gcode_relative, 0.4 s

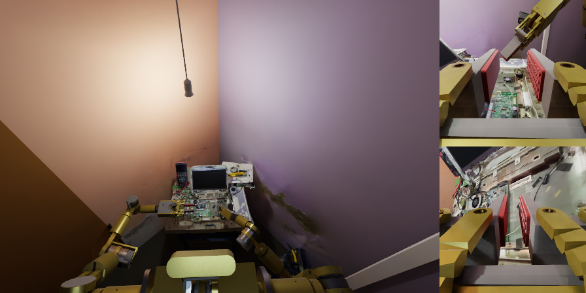R 510 -55 84, 65 45 -61, 1 -82 -58, 11. L 498 117 115, -1 -100 0, -100 1 3, 29. Camera -82 -40 1237, 70 -2 -71, -4 -100 -1

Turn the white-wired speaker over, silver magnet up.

T1 G91 G1 X-2.5 Y-1.7 Z-25.1 A-27.2 B-3.2 C3.9 S28.1
T2 G91 G1 X0.0 Y0.0 Z0.0 A0.0 B0.0 C0.0 S31.1
